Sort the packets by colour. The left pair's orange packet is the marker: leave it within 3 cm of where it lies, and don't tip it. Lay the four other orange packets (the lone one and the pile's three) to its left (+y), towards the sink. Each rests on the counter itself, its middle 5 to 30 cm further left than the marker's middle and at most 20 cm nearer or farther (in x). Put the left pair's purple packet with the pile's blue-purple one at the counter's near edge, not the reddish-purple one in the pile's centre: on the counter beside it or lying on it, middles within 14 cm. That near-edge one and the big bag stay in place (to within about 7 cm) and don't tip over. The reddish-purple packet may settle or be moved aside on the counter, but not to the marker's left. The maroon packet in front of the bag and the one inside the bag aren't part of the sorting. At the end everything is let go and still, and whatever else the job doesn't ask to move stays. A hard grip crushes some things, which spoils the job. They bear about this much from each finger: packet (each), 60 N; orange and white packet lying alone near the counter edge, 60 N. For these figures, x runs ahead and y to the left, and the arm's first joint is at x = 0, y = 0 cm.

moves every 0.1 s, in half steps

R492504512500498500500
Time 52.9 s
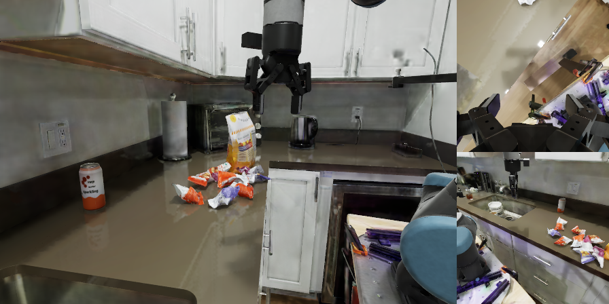C512 R525509376499600499589501545085

R473520545500492500500
R448544595500484500500
R421576653500474500500
R404614709502466501500
R423600678502470501500
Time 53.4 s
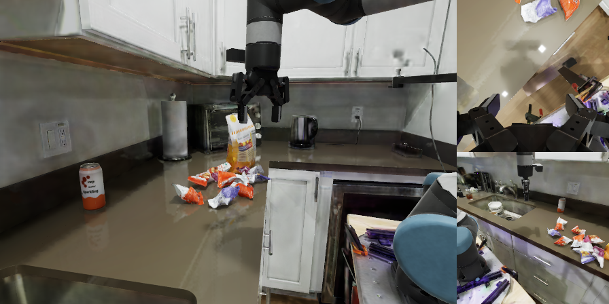C512 R516517392499600499585501553085

R423630707503466499500
R433660727501462498500
R451634684501470498500
R460662702501466498500
R475680702501464498500
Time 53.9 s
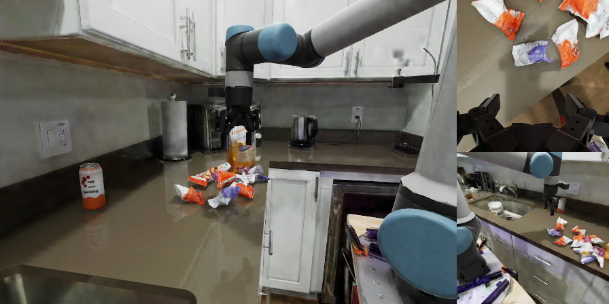C512 R506537422500600500574501567085

R485646658500472500500
R494656656500472500500
R504646636500474500500
R507624609500478500500
R507590576500484500500
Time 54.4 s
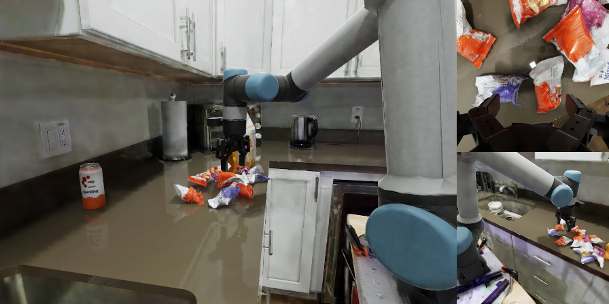C512 R505559445500600500563500577085

R506556545500490500500
R504532524
R503516512
R502510505
R503506503
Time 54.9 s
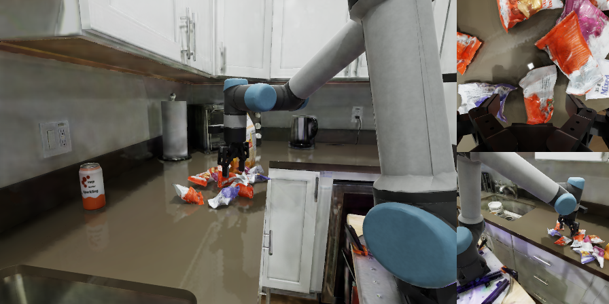C512 R505564449500600500561500579085

R502504501
hold
hold
hold
hold
R509504495500500500483
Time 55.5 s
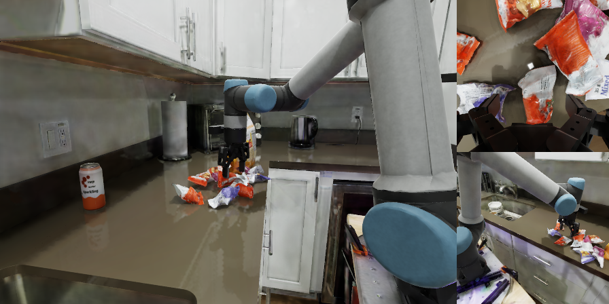C512 R505565449500600500561500579085

R517508492500498500483
R525514489500496500483
R530516487
R532518488500496500490
R532520488500496500500
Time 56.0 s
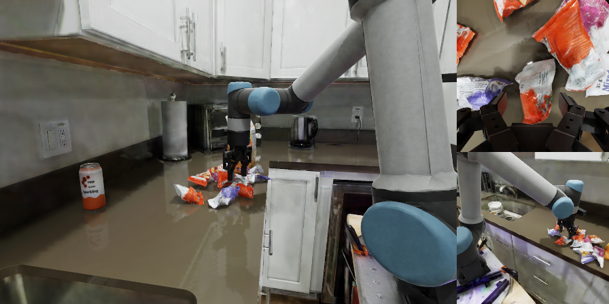C512 R509567448500600500560500580068

R524516491
R519518491
R517518492500496500500
R514518493
R509520495
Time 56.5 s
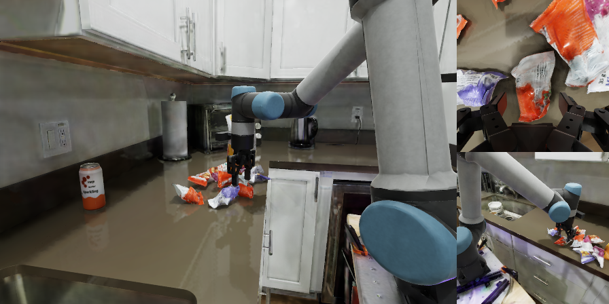C512 R512570447500600500558500581068

R506520496
R503522497
R503522497
R502520496
R502520496
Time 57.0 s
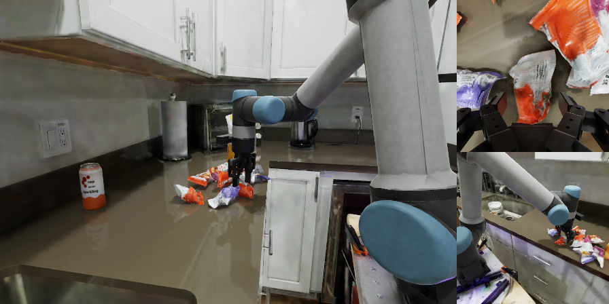C512 R512573447500600500558500582068

R502518496
R502518496
R502516496
R502514496
R502512496
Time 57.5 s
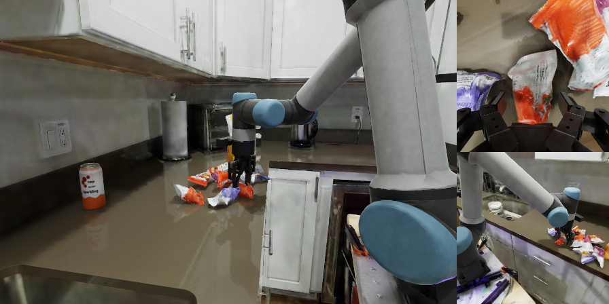C512 R512575447500600500558500582068

R502512496
R502512496
R502512496
R502512496
R502512496
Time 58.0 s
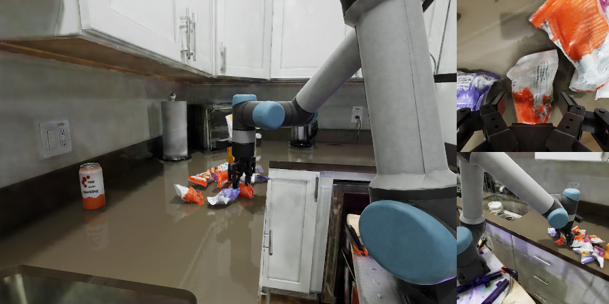C512 R512576447500600500558500582068

R502512496
R502512496
R502512496
R502510496
R502510496
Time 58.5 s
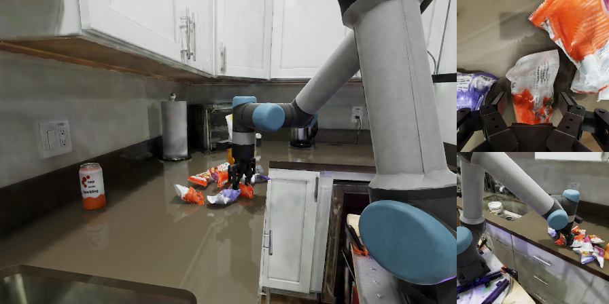C512 R512577447500600500558500582068

R502508496
R502506496
R502506496
R502504496
R501504498
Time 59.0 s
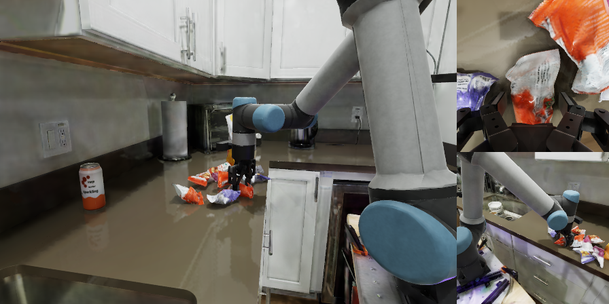C512 R512578447500600500558500582068

hold
hold
hold
hold
hold
R500498500500500500460
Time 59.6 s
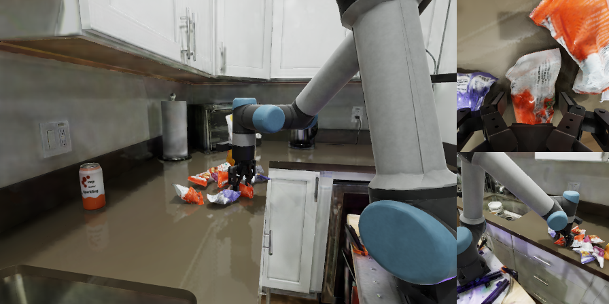C512 R512579447500600500558500582068

R500498500500500500460
R500498500500500500460
hold
R500496500500500500460
R500496500500500500460
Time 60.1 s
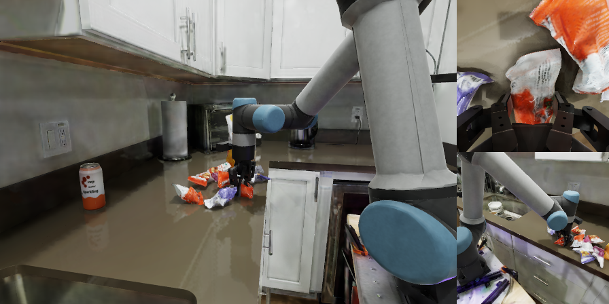C512 R512579447500600499558500582050

R500488500500500500460
R500478500500500500460
R499468502
R499460502
R498456504
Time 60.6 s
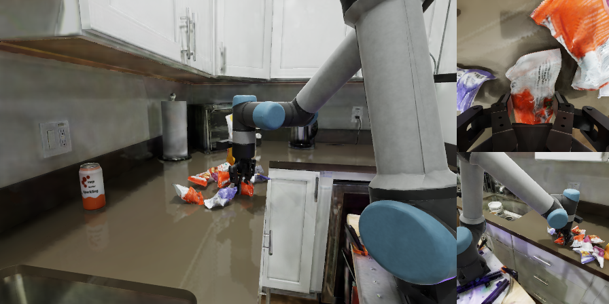C512 R513577446500600499558501582050

R498454504
R498452504
R498452504
R498452504
R498452504
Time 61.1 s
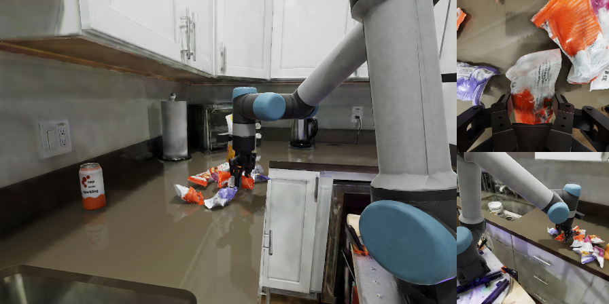C512 R513570446500600499558501582050

R497452505
R497452505
R497452505
R498450504
R498460504
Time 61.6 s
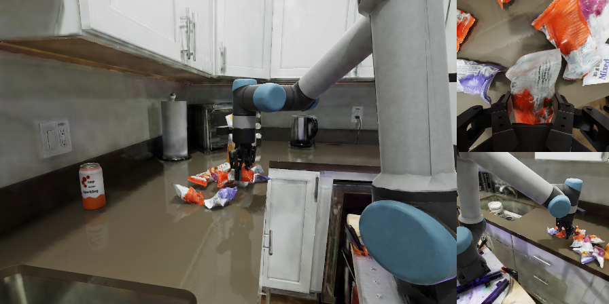C512 R513564446500600499558501582050

R498470504
R498480504
R498486504
R498490504
R498494504
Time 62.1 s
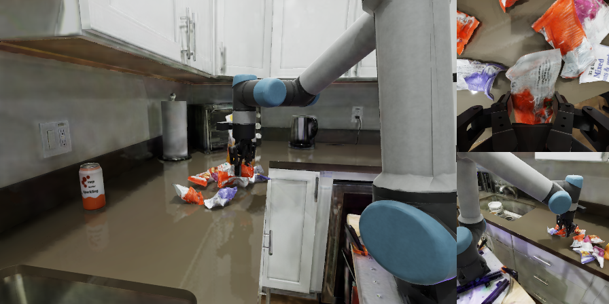C512 R512561447500600499558501582050

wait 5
R501504498
R501504498
R501504498
R501504498
R489506482500496500490
R455510435500480500490
R409516368500460500490
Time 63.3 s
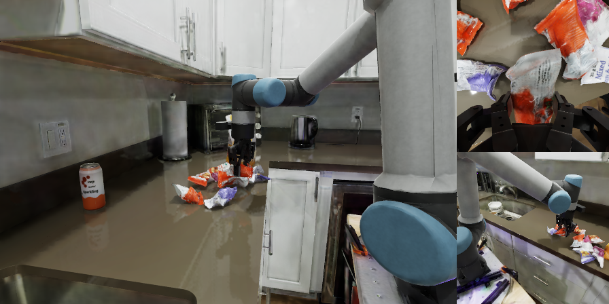C512 R510561445500600500556500583050

R369522288500436500490
R386516311500442500490
R377520254500428500490
R413514310500444500490
R411518257500432500490
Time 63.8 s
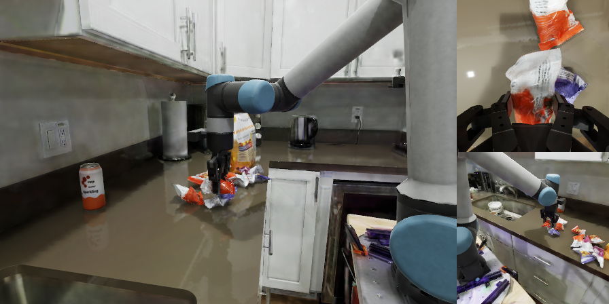C512 R493565415500600499527501596050

R423520218502422501490
R442516267502434501490
R457518249502430501490
R476516269502434501490
R486512304500446500490
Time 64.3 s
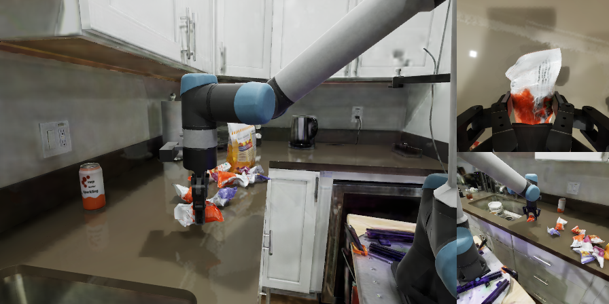C512 R484568378500600500492500600050

R494508359500460500490
R501504412500476500490
R502500453500486500490
R500498476500494500490
R501498487
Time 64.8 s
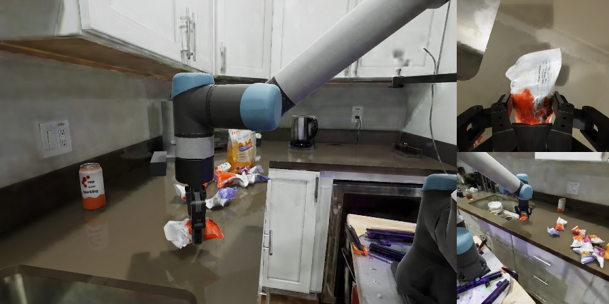C512 R484569365500600500479500598050

R499498493
R500498496
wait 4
R501506503
R501514503
R499518502
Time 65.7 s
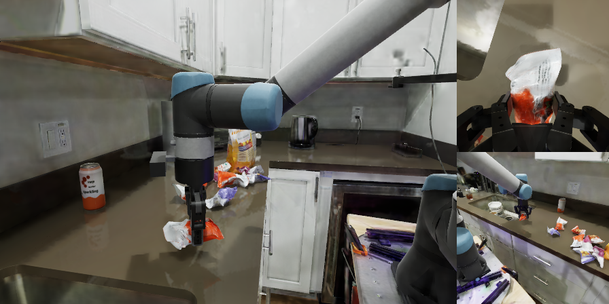C512 R484569364500600500478500598050

R499522502
R499524502
R499524502
R499522502
R501522503
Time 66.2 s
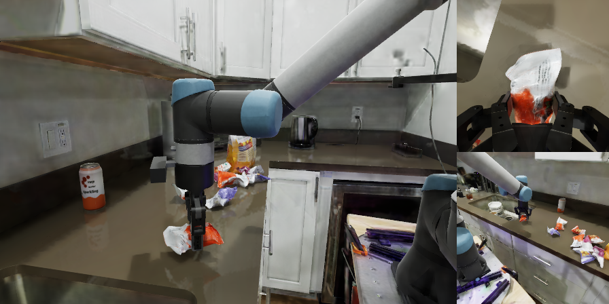C512 R484571364500600500478500598050

R501520503
R501520503
R499518502
R499518502
R499516502
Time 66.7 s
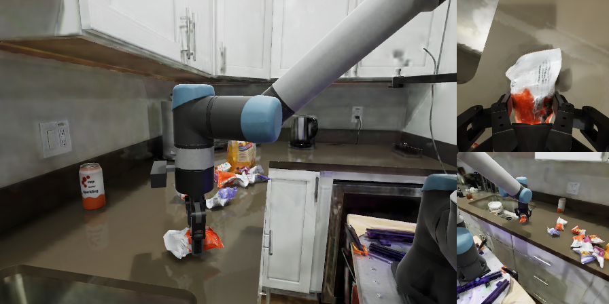C512 R484574364500600500478500598050

R499514502
R501512503
R502512501
R502512501
R501514503
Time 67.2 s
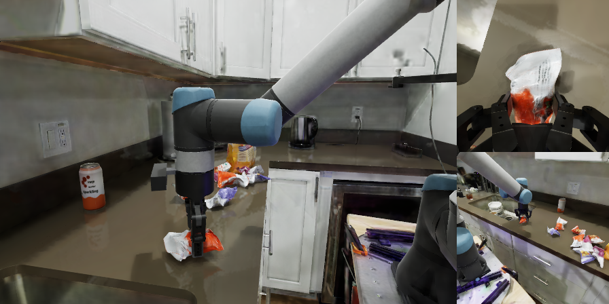C512 R484575364500600500478500598050

R499514502
R499514502
R499514502
R499512502
R499512502
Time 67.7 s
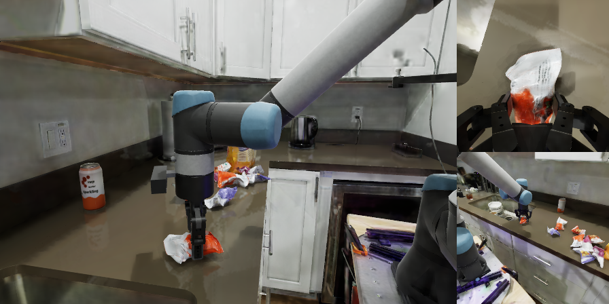C512 R484576364500600500478500598049

R501510503
R501510503
R502508501
R501506503
R499506502
R499506502
R499504502
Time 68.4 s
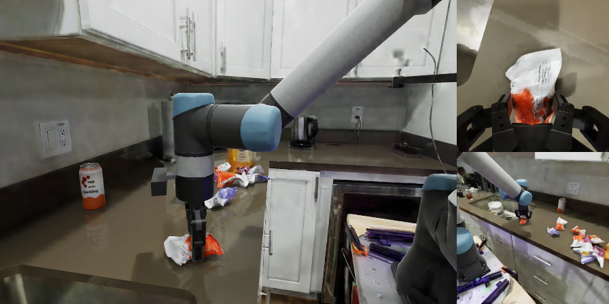C512 R484577364500600500478500598049

hold
hold
hold
hold
hold
R500498500500500500520
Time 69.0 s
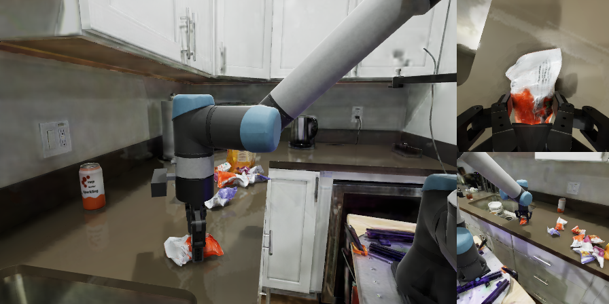C512 R484578364500600500478500598049

R500498500500500500520
R500498500500500500520
R500498500500500500520
R500488500500500500520
R500480500502500501508
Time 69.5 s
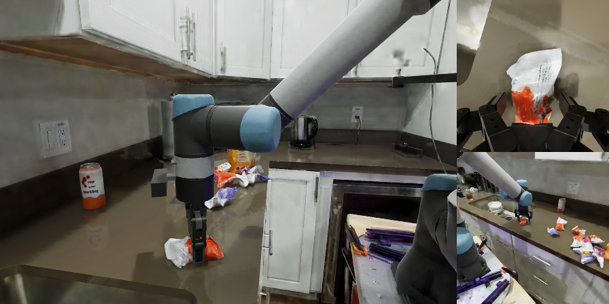C512 R484577364501600500478501598069

R498470499
R497466501
R498462499
R498460499
R498460499
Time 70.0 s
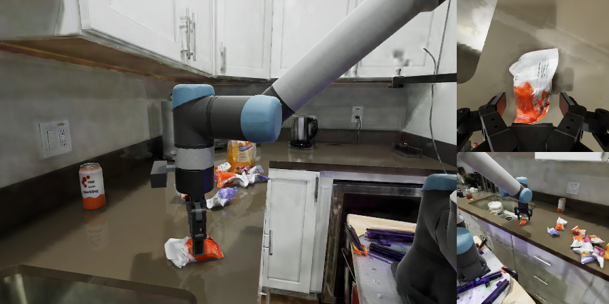C512 R484573364501600500478500598070

R498460499
R498460499
R498460499
R498468499
R498478499
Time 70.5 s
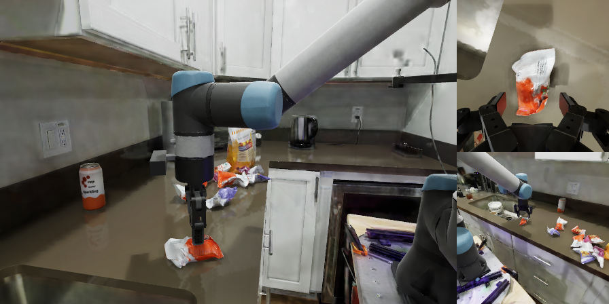C512 R484568364500600500478500598070

R498486499
R498492499
R498494499
R500496500
R500496500
R498498514501500503500
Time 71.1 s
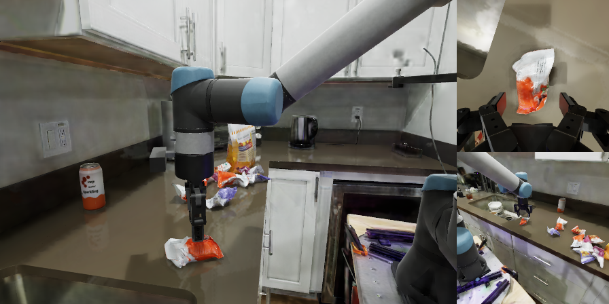C512 R484566364500600500478500598070

R489498557501504507500
R483498624507508514500
R483498701512512523500
R494496777518516528500
R500498735516514523500
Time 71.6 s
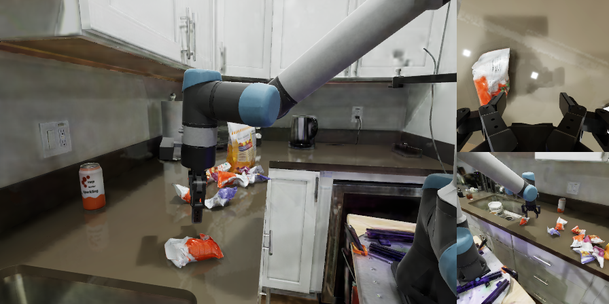C512 R481565385492600505483494598070

R526496778522516523500
R528500707517512516500
R556494752525516518500
R589490785529518518500
R579492735525516513500
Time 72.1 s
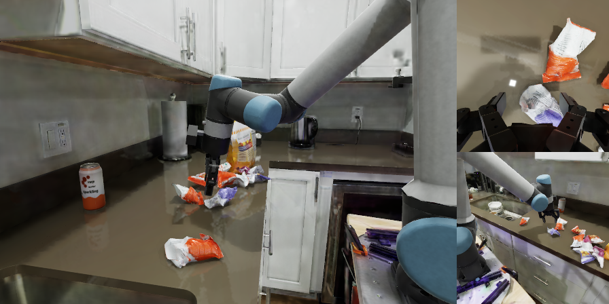C512 R487564423482597518492481598070

R609490752529516513500
R628488744531516510500
R606492687523512506500
R609492669522512504500
R590496625516510503500
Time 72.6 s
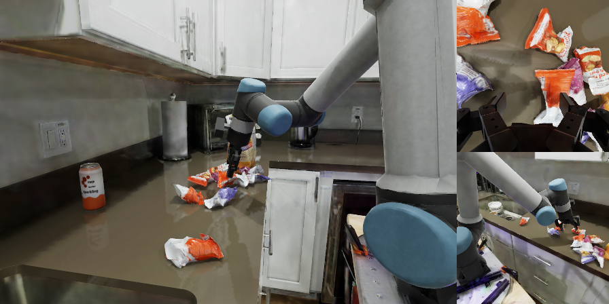C512 R501561453479592532500467595070

R566500585511506501500
R544504553506504501500
R525508527
R514508513
R506510505
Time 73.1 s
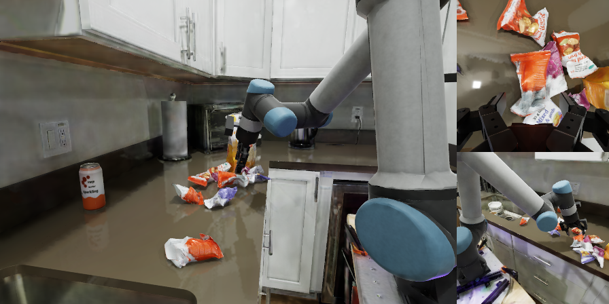C512 R509560464480590537503462593070

R504510502
R503510499
R503508499
R501506498
hold
